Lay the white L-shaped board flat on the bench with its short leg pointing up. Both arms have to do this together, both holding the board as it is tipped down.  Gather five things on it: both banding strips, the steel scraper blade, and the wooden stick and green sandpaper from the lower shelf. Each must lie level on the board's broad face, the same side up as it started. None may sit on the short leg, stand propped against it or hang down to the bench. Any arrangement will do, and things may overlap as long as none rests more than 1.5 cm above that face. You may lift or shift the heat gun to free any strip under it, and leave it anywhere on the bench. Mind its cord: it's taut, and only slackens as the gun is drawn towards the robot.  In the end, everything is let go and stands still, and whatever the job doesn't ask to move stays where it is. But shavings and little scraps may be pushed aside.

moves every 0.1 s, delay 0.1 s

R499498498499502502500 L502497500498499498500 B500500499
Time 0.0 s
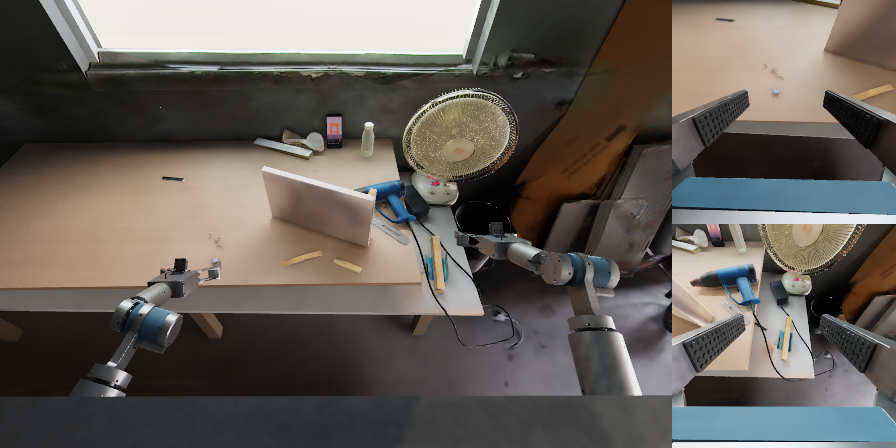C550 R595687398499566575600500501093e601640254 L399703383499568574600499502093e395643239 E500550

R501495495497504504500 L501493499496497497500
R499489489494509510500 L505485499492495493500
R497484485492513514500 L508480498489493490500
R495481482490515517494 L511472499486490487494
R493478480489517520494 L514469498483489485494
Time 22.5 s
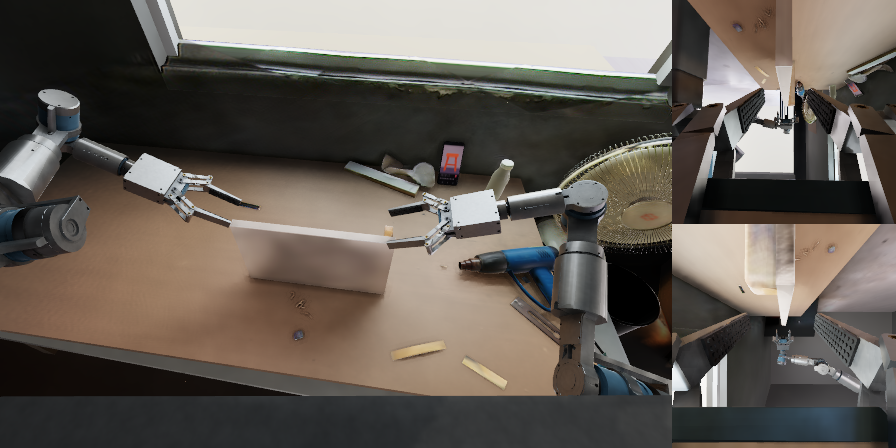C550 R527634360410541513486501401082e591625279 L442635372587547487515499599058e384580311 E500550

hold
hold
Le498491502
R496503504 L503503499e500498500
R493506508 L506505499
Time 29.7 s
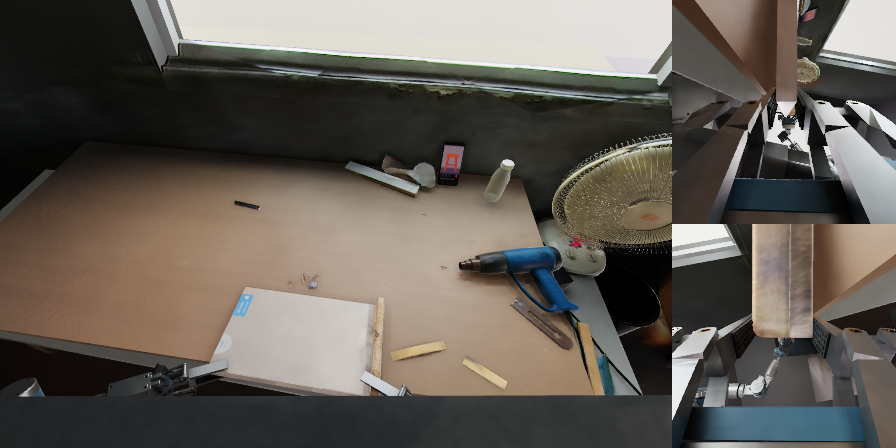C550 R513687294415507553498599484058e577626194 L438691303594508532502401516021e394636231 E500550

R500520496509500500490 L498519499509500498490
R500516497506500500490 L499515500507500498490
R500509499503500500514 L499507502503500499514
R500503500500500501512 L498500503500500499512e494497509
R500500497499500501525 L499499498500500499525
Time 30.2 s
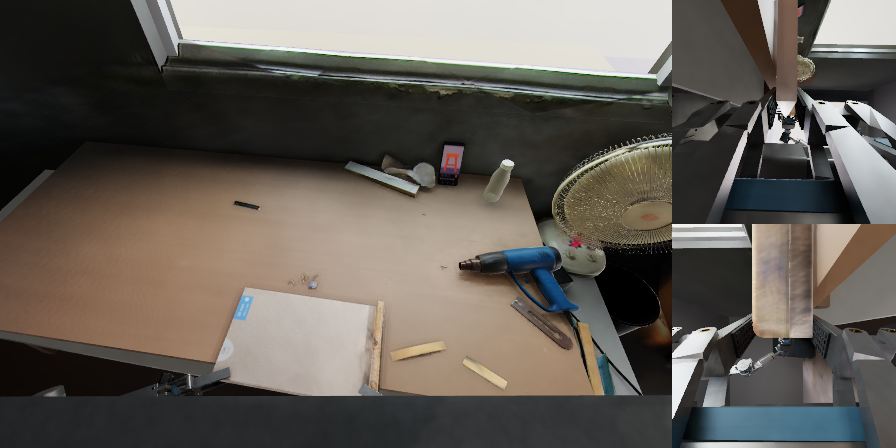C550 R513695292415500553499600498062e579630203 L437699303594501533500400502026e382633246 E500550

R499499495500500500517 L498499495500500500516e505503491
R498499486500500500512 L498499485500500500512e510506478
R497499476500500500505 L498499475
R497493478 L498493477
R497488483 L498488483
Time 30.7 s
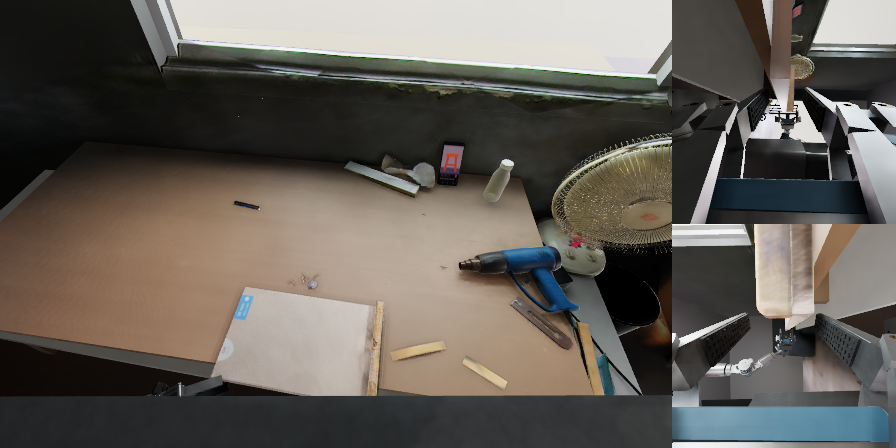C550 R512694286415501553500600498083e579628199 L435698296594501533500400502047e384634240 E500550

R499487497 L501487496
R501488510e503498493 L502488508
R503493518e506503502 L503493516
R504499520 L504498520
R503501521 L504500520
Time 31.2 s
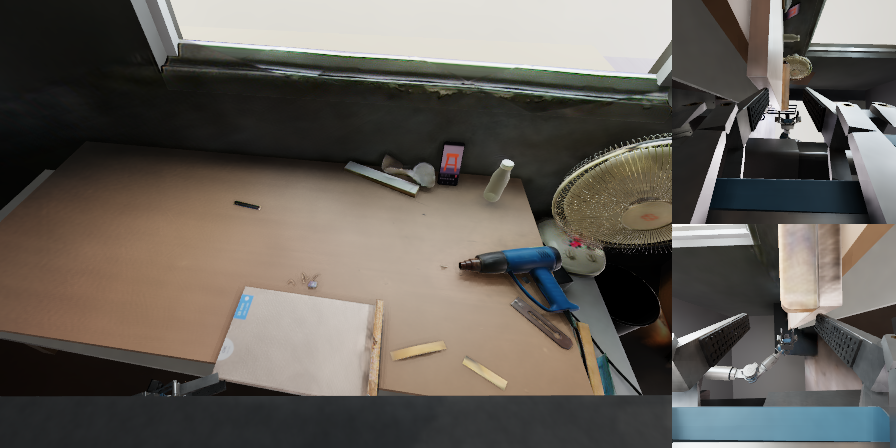C550 R512689287415500552499600497084e579626195 L436692298594500533500400502047e389635233 E500550

R503500520 L503500520
R502500515 L502500515
R501500511 L501500510
R501501505 L501500504
hold
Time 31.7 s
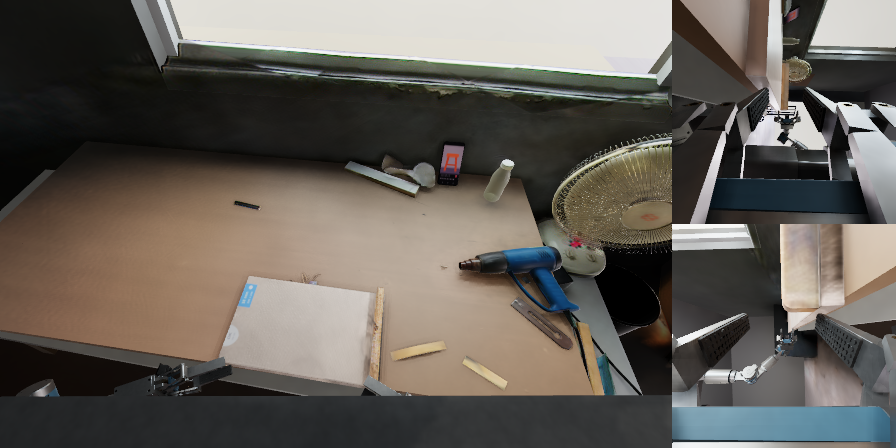C550 R513688295415500552499600498084e579629199 L437692306594500533499400502047e388635239 E500550

hold
hold
R500495499 L498499497
R500490498 L496498495
R500479495 L493493489
R500471493 L490489485
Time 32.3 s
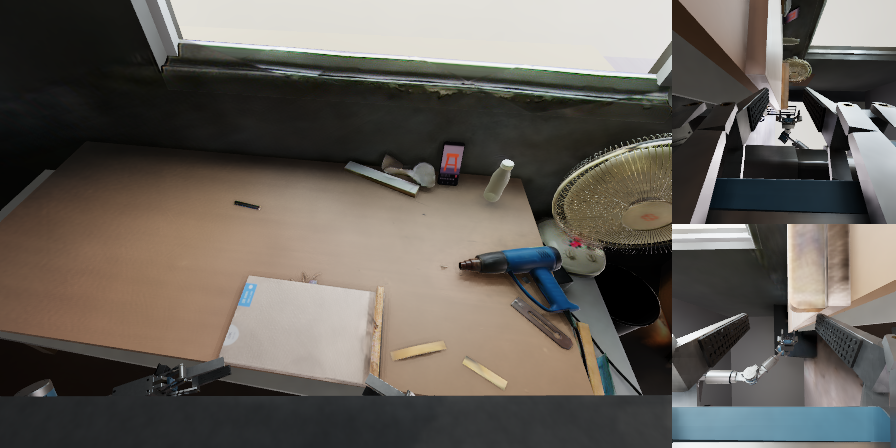C550 R514685295415500553499600498084e580628197 L436691305594500533500400502047e388635238 E500550

R513469497500497494494 L487484485
R526469503501494488494 L486479488
R541471510503491482484 L485476491
R549472513504489479488 L485474493
R554474516505489477483 L485474494
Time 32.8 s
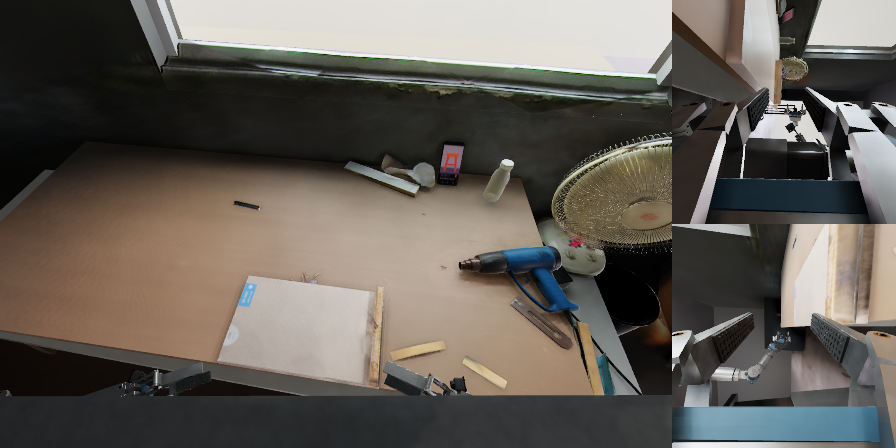C550 R526668297412515544517598500071e590624189 L429681299594500533500400502047e390635228 E500550

R554475517504488477491 L486476494
R557485518504488477490 L490483496
R559495519505488477500 L494489497
R560506519504489477500 L497495498
R562512520504489477500
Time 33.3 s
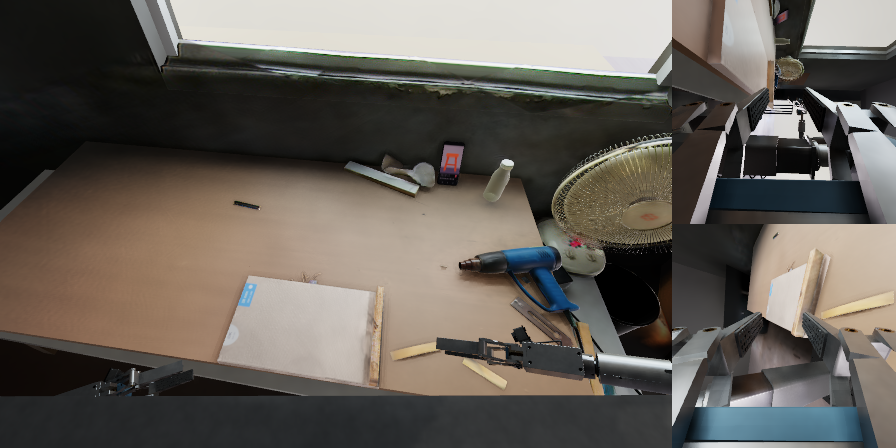C550 R555660306417548528554583515054e622627205 L424671297594500534499400502047e390635224 E500550

R563514520504489478500
R562514521504489478500
R562514521503489478500
R562513521503489478500
R562512521503489478500
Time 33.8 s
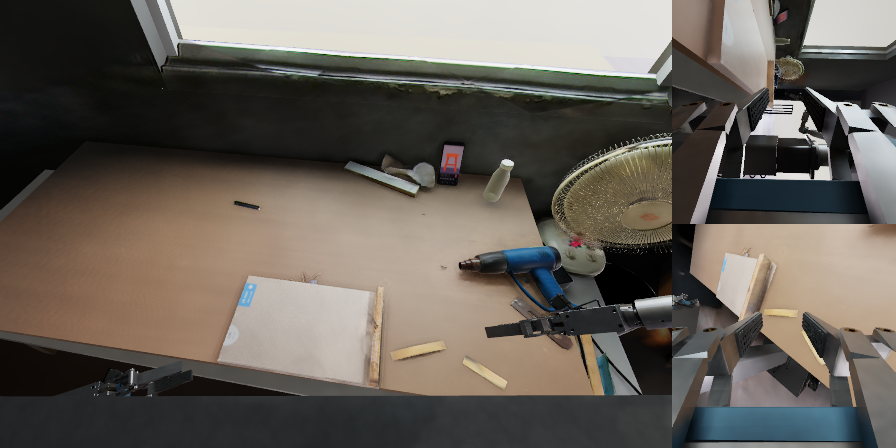C550 R588667316438577517577554534054e643622227 L423671297594500534499400502047e390635224 E500550

R563513520503490478500
R563513520504490478500
R562513520504489478500
R560513520503490479500
R558513520503491480500
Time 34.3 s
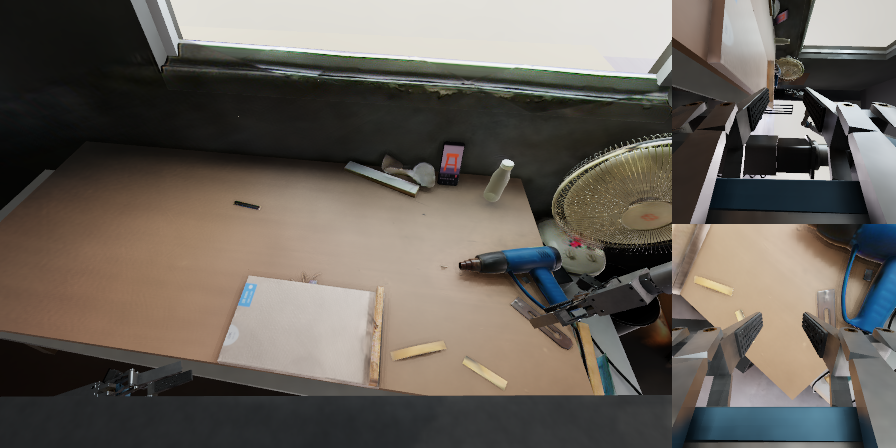C550 R620675327470595514583518553054e653615241 L423671297594500534499400502047e390635224 E500550

R542516514502493485500
R527520509501496490500
R513517504500498496500
R503512501
R500507500
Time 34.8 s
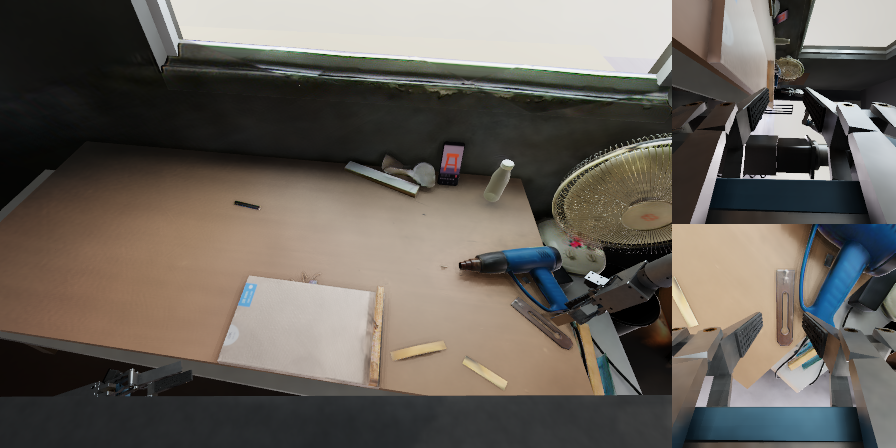C550 R637683332488598514579501561054e655613245 L423671297594500534499400502047e390635224 E500550

R499503499
hold
hold
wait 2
R502509500
R503517500
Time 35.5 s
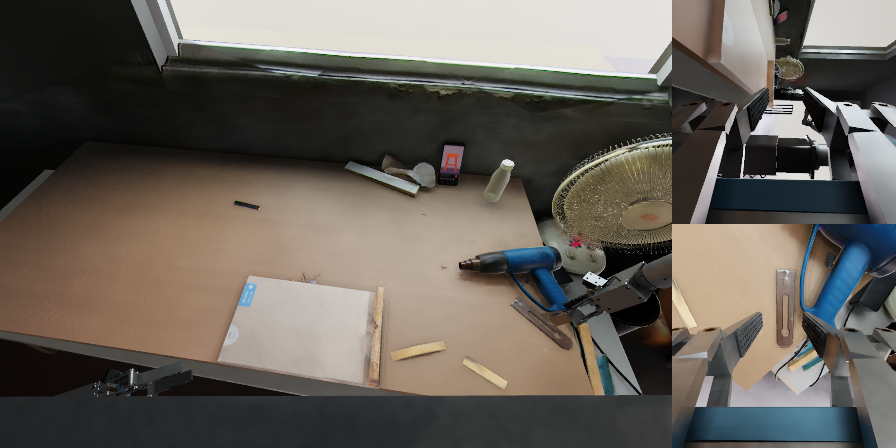C550 R636684332488598514579501561054e654613245 L423671297594500534499400502047e390635224 E500550

R503528500
R504537500
R502534499
R501526499
R500516499
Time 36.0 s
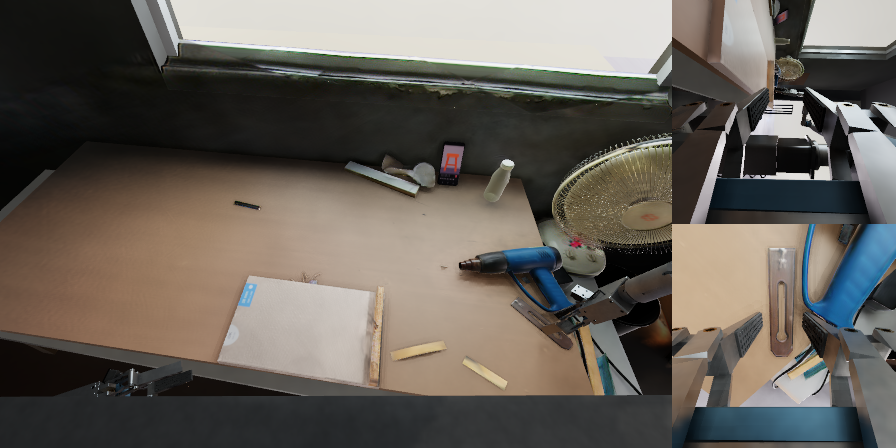C550 R638699332488598514579501561054e652616243 L423671297594500534499400502047e390635224 E500550

R499510499
R499505500
hold
hold
hold
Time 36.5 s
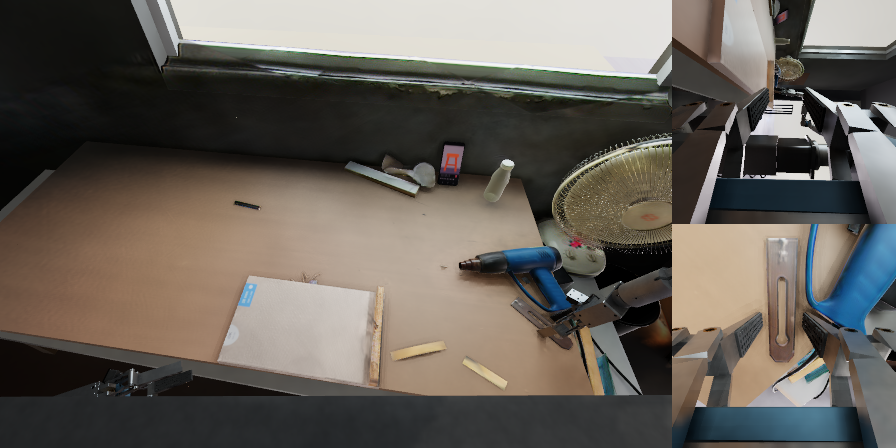C550 R638702332488598514579501561054e651617242 L423671297594500533499400502047e390635224 E500550

R500500500500500500460
R500500500500501500460
R500501500500501500460
R500501500500500500463
R500500500500500500463
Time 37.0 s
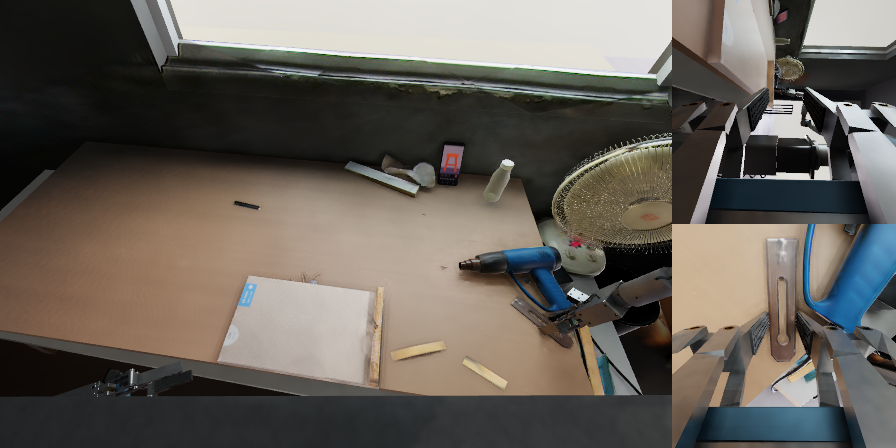C550 R638702333489598515580500561038e651617242 L423671297594500533499400502047e390635224 E500550

R500500500500500500463
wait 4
R499499499
R498497498
R496489497
R495483496
R493475495
R492468494
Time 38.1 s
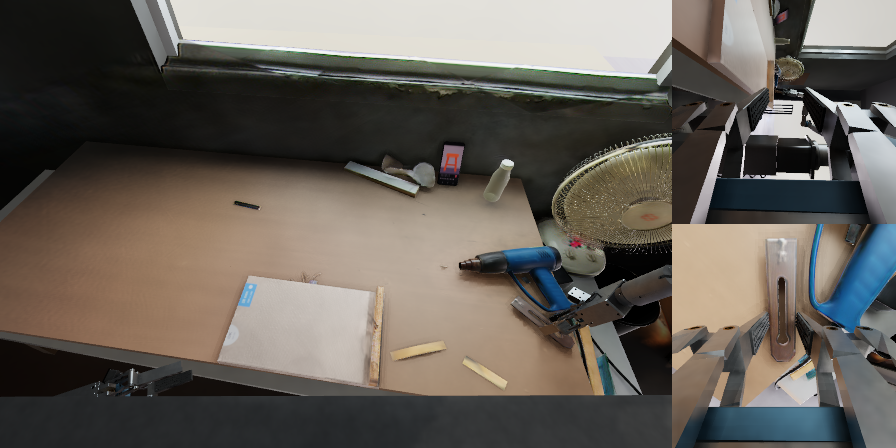C550 R636697331488598514580501561038e652616241 L423671297594500533499400502047e390635224 E500550

R494474496
R497483497
R498492499
R500497500
hold
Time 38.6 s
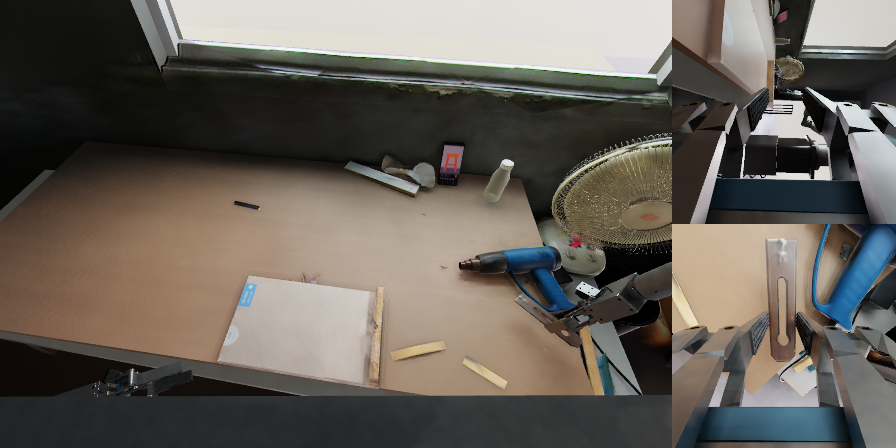C550 R633688328488598514579501561038e654614241 L423671297594500534499400502047e390635224 E500550

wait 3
R489498500500498500490
R478496500500497500490
R458491500501494500490
R442488499500491500490
R434489499500490500490
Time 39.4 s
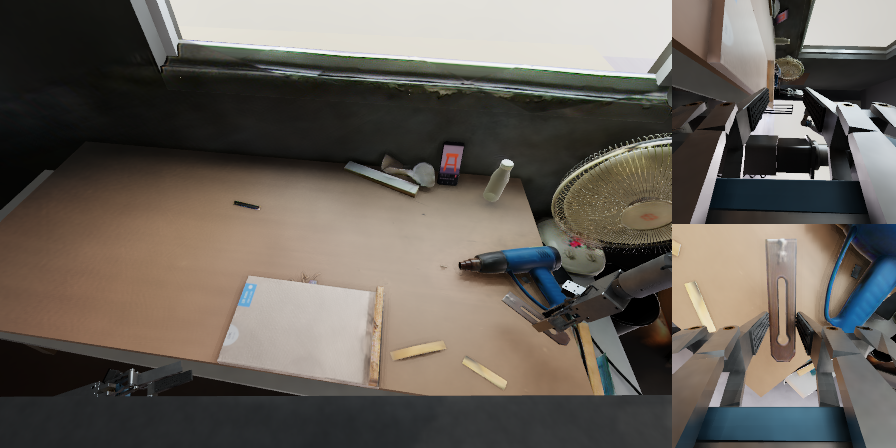C550 R621684328488598513575501566038e650617245 L423671297594500533499400502047e390635224 E500550

R432489500501490500490
R431493500500489500490
R431497500500489500490
R430498500501489500490
R430499499500489500490
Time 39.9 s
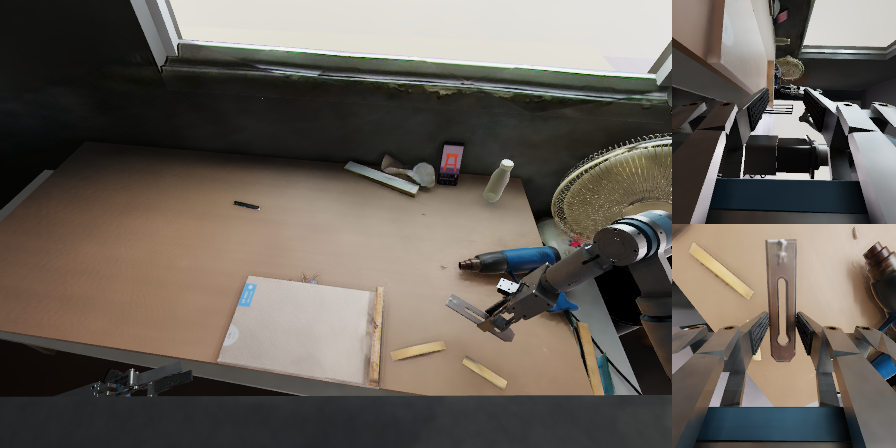C550 R585681327486598511562501579038e634625258 L423671297594500534499400502047e390635224 E500550

R430499499500490500490
R430499499500490501490
R430499499500489501490
R430499499501489500490
R430498499501489500490
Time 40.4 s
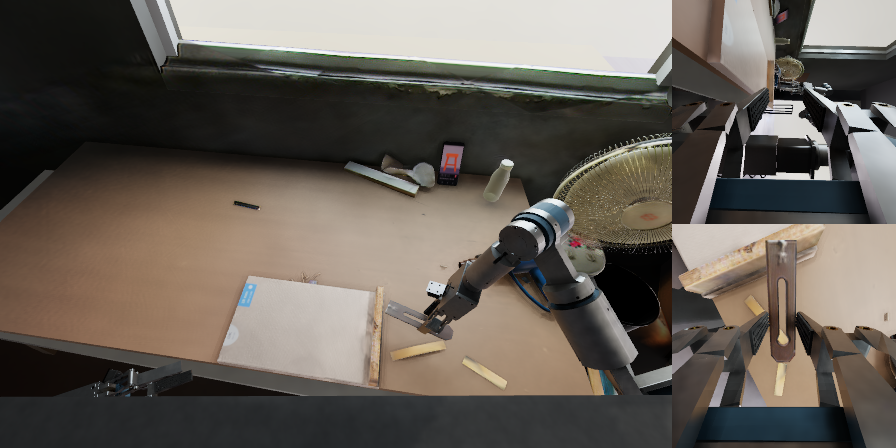C550 R549681326484598508545501589037e611628272 L423671297594500534499400502047e390635224 E500550

R430498499500490500490
R429499499500490500490
R430499499500489500490
R430498498500489501490
R429498498501490501490
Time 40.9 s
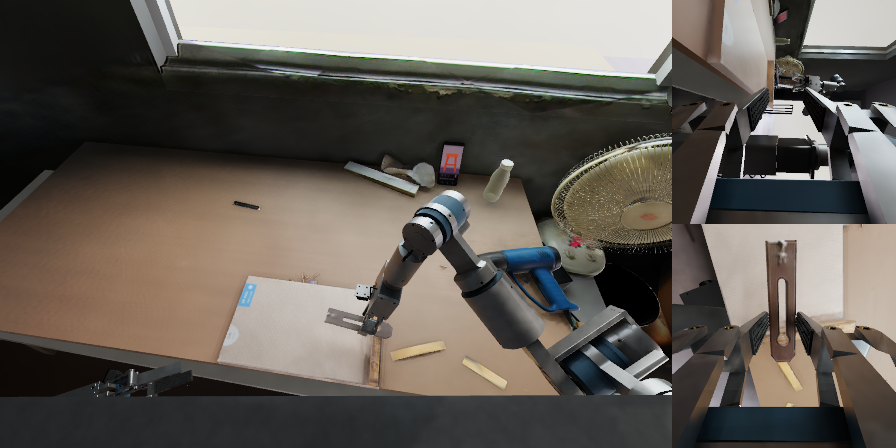C550 R513680325483598504528501596037e586625281 L423671297594500534499400502047e390635224 E500550

R436503499501491500490
R443508499500491500490
R465521499500494500490
R483532499e495500499
R495531500e504503499
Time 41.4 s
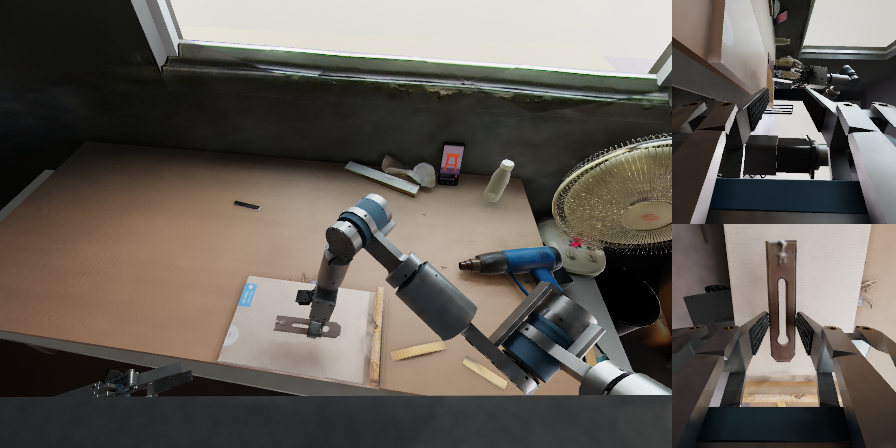C550 R486686325482598503514500599037e566618284 L423671297594500534499400502047e390635224 E500550

R499524500
R500516500
R500509500
R500504500500500500517
R500501500500500500517
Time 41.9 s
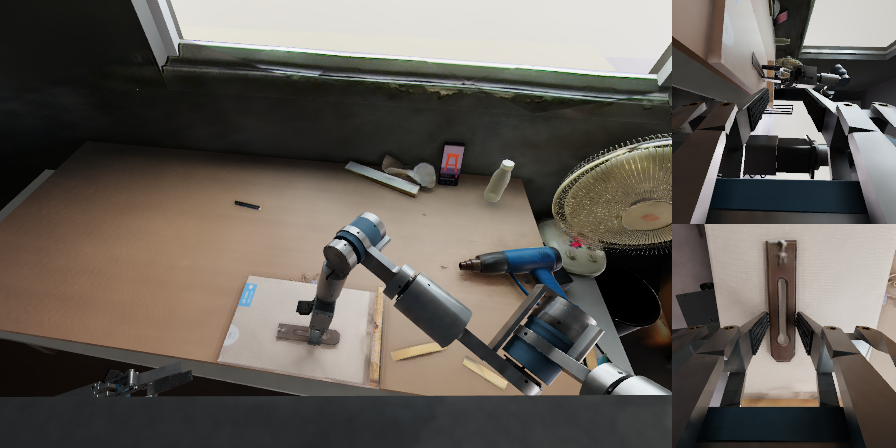C550 R486695325482598503515500599038e567619283 L423671297594500534499400502047e390635224 E500550

R500501500500500500516
R500501500500500500505
hold
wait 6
R500496500
R500492500
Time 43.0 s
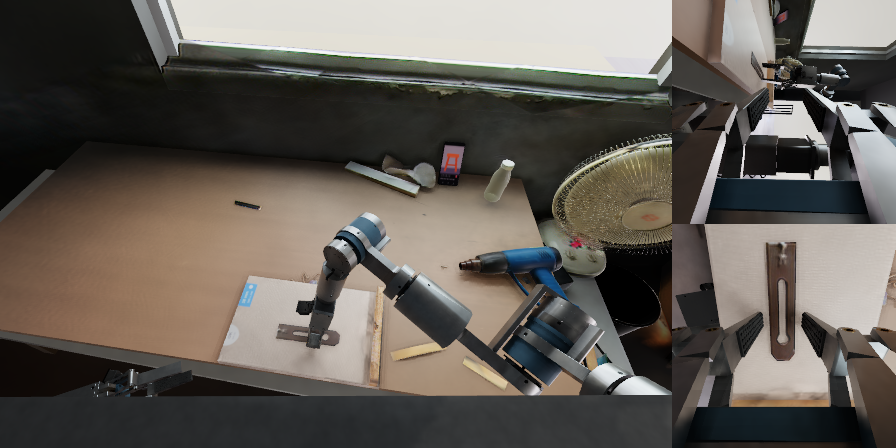C550 R485695325482598503514500599052e567619283 L423671297594500534499400502047e390635224 E500550

R501478500
R501465500
R513465499500498500500
R525471497500496500500
R545484495500493500496e539507508
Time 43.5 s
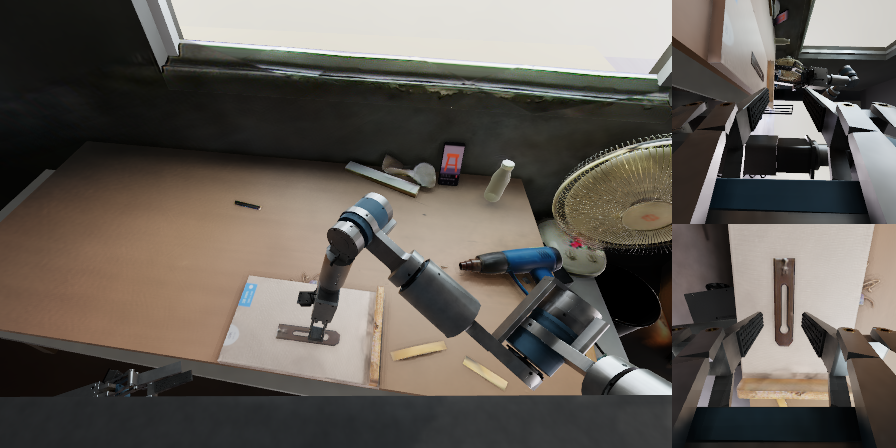C550 R489682324482598502512500599052e571617286 L423671297594500534499400502047e390635224 E500550

R558494494500491500500e551512503
R567499494500491499495
R566499492500491499500
R567500492500491499495
R566499492500491499500
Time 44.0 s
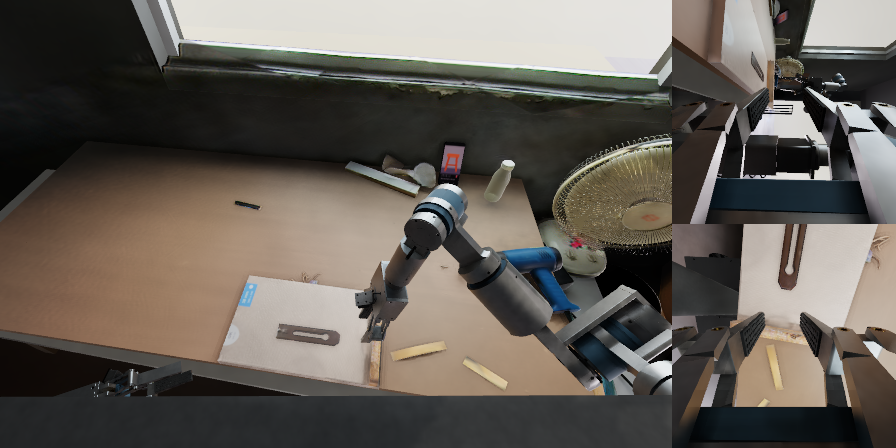C550 R519678321482598500495499600047e595622286 L423671297594500534499400502047e390635224 E500550

R564500492499491499495
R563501493499491499500
R546507495500494500500
R530512496500497500500
R514512498
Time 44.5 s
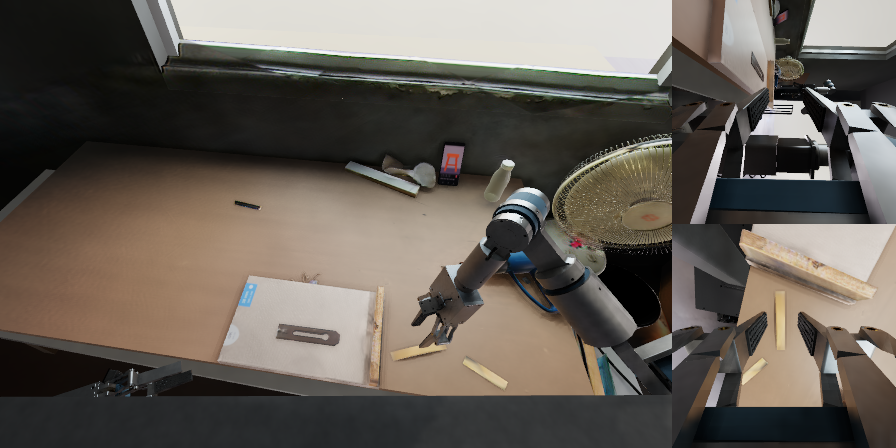C550 R548679318483599496480500598042e619622280 L423671297594500533499400502047e390635224 E500550

R504511500
R500506500
R500502499
hold
hold
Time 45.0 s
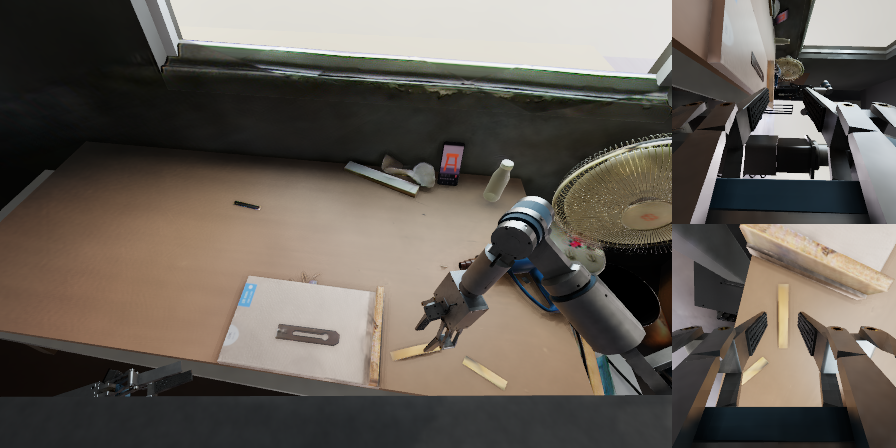C550 R550682317483599496479500598042e622623277 L423671297594500534499400502047e390635224 E500550

hold
R500509501
R500517501
R500530500
R500539500
R501534500
R501527499
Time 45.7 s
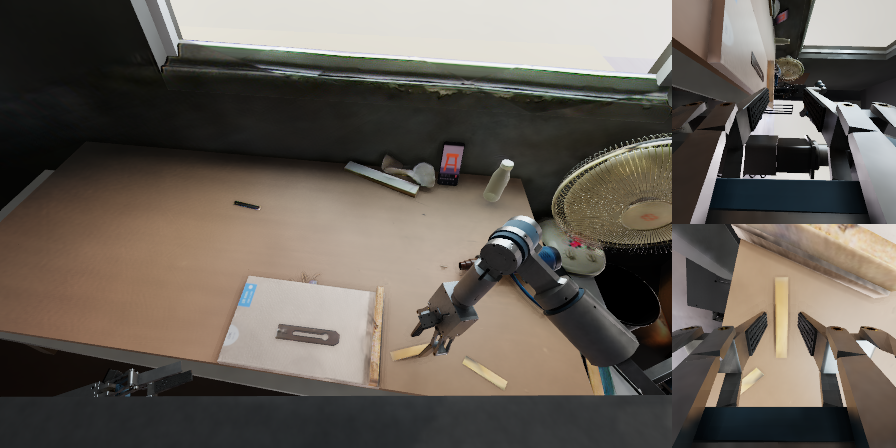C550 R550695317483598496479500598042e622625273 L423671297594500534499400502047e390635224 E500550

R500517499
R500510499
R499504500
hold
hold
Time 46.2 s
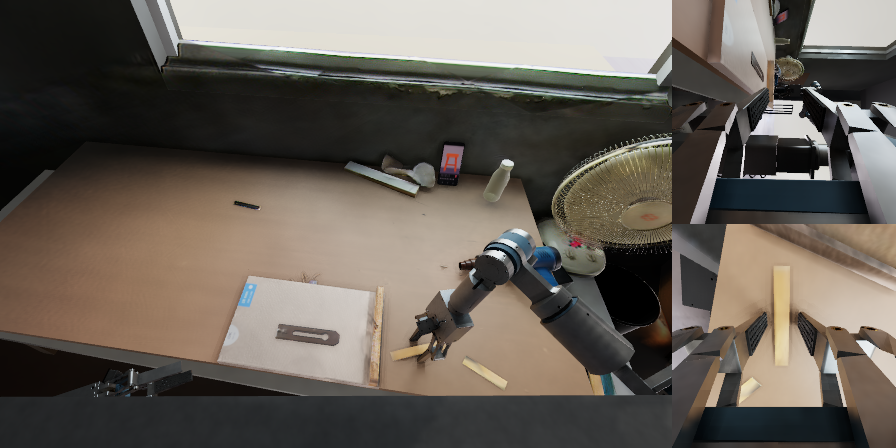C550 R550701317483599496479500598042e622626270 L423671297594500534499400502047e390635224 E500550

hold
R500500500500501500460
R500500500500501500460
R500500500500500500472
R500501501500500500481
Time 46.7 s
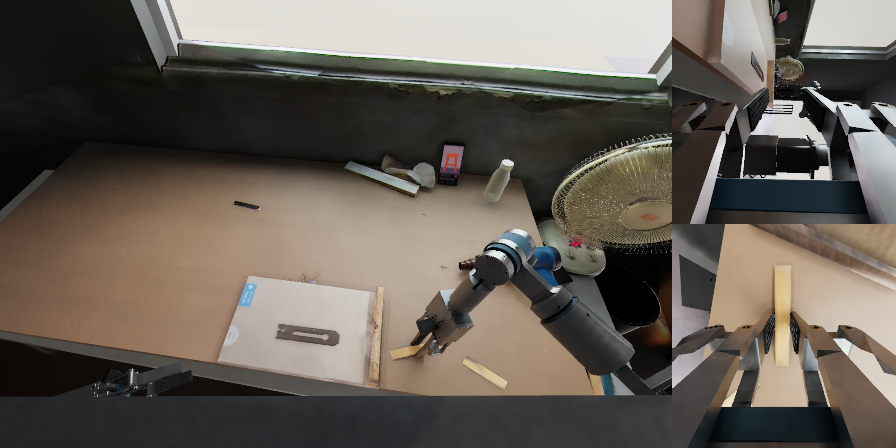C550 R550702318483598496480500598020e622626271 L423671297594500534499400502047e390635224 E500550

R500501500500500500481
R500500500500500500481
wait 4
R500498500
R500495500
R500483500
R500472500
R495464500
R489461500500502500490
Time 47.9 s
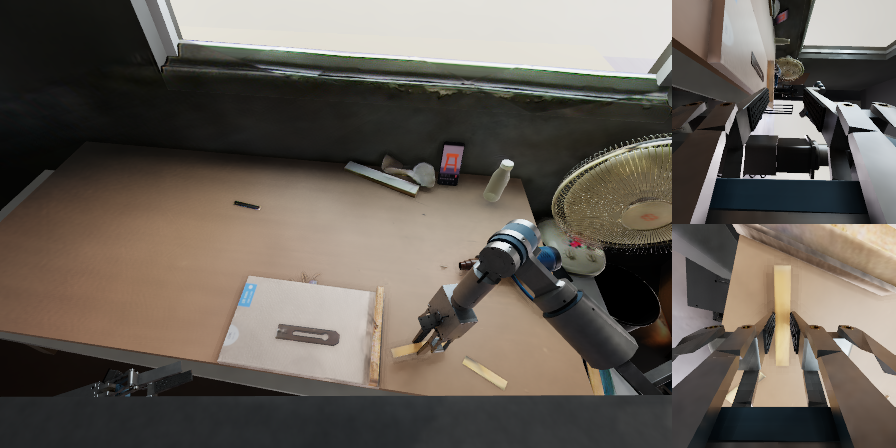C550 R550693317484599496480501598020e621625273 L423671297594500534499400502047e390635224 E500550

R468472498500505500490
R450484496500507500490
R437491495501507500490
R433495495501508500490
R431496493500508501490
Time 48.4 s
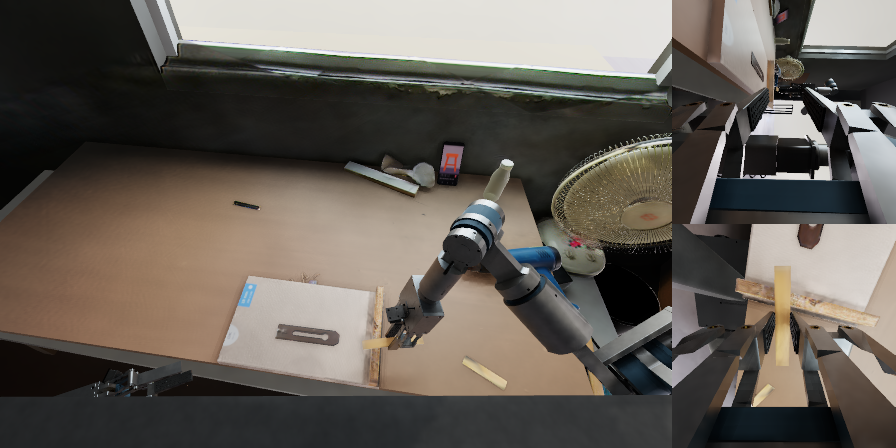C550 R528682315483599498492501600020e603625281 L423671297594500534499400502047e390635224 E500550

R432495493500508500490
R432495494500508500490
R431495494500508500490
R439501494501508500490
R445506494501507501490
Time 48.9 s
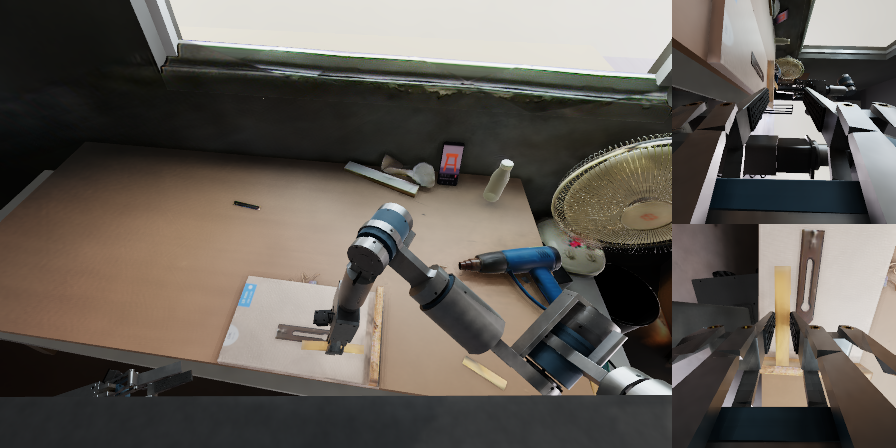C550 R493681312484599500509501600020e575622283 L423671297594500534499400502047e390635224 E500550

R465519496500504501490
R484531498
R496530499
R499523499
R500515500e504501502
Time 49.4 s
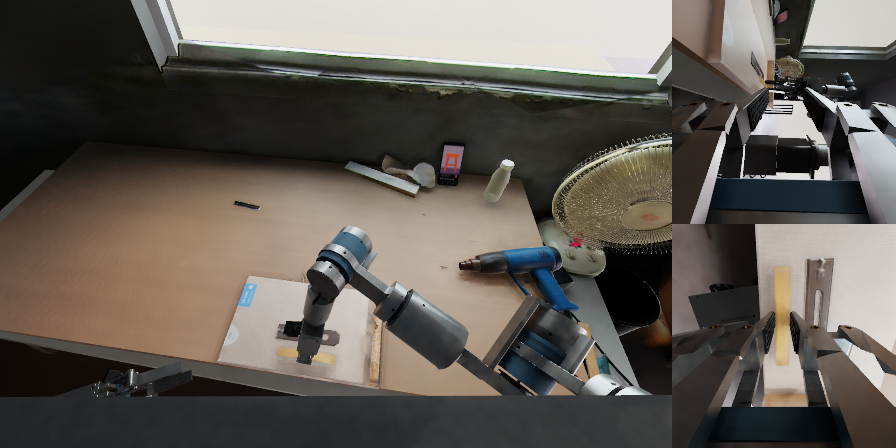C550 R481692311483599502514500599020e565621279 L423671297594500534499400502047e390635224 E500550

R500509500e503499504
R500504500500500500518
R500501500500500500518
R500500500500500500516
hold
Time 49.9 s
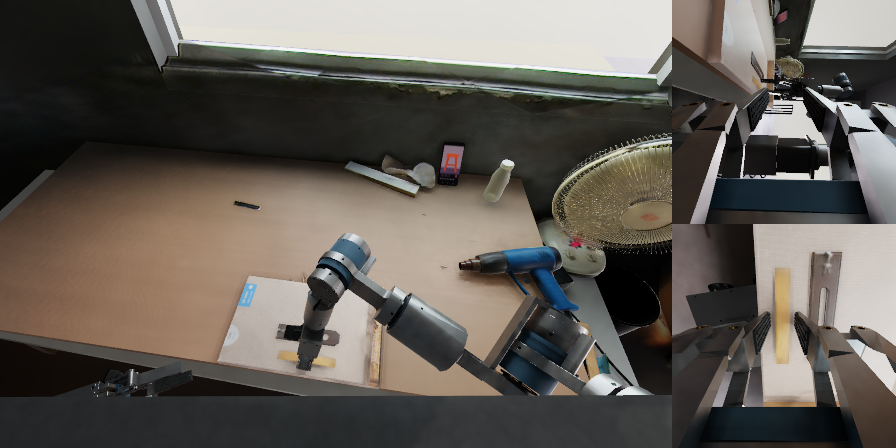C550 R481695311483599502514500599034e566621279 L423671297594500534499400502047e390635224 E500550

hold
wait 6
R500496500
R500492500
R500478500
R501465500
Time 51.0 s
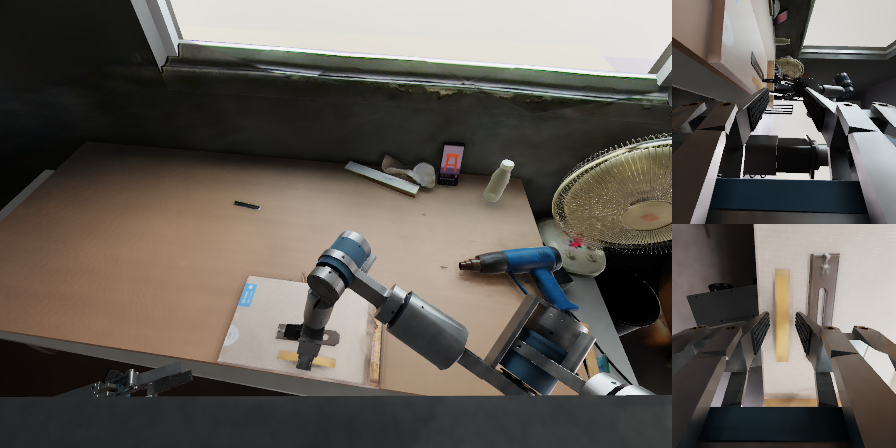C550 R481692311483599502515500599036e566621280 L423671297594500534499400502047e390635224 E500550

R514466500500501499500
R527471499500503499500
R546485498499506498500e533507508
R559496497499507497500e544512503
R566500497499507497500
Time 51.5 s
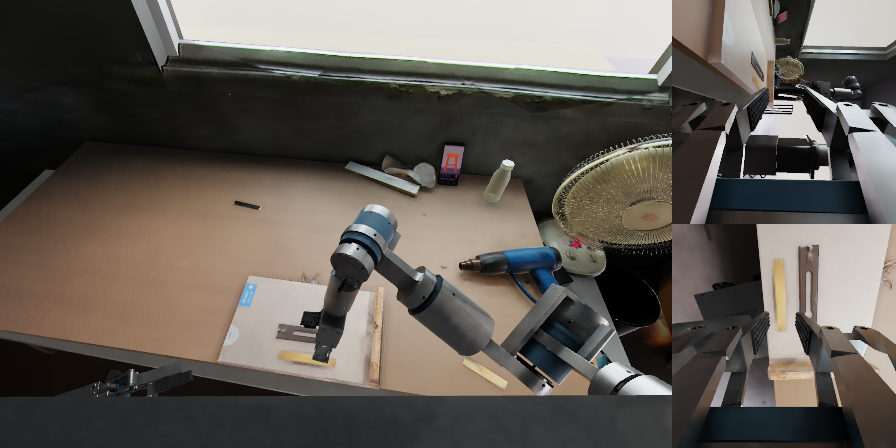C550 R495678310485599503520500598036e574621284 L423671297594500534499400502047e390635224 E500550

R567501496499508497500
R567501496499508497500
R567501496499508497500
R568501496499508497500
R567501496499508498500
